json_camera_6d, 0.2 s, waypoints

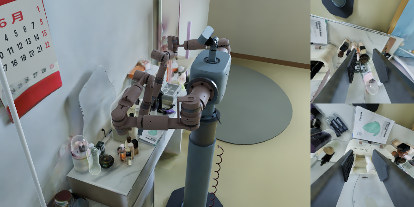R -25 -10 1958, -28 81 51, -12 50 -86, 37. L -85 161 1678, -19 88 43, -14 41 -90, 31. Camera 1335, 0 -83 -56
{"right": {"position": [-0.025, -0.010, 1.958], "rotation": [0.953, 0.298, 0.045, -0.116, 0.501, -0.857], "gripper": 0.037}, "left": {"position": [-0.085, 0.161, 1.678], "rotation": [0.972, 0.233, -0.043, -0.139, 0.413, -0.900], "gripper": 0.031}}

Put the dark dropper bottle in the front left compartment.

{"right": {"position": [0.005, -0.009, 1.982], "rotation": [0.968, 0.251, -0.007, -0.132, 0.484, -0.865], "gripper": 0.037}, "left": {"position": [-0.085, 0.161, 1.678], "rotation": [0.971, 0.233, -0.042, -0.138, 0.413, -0.900], "gripper": 0.029}}
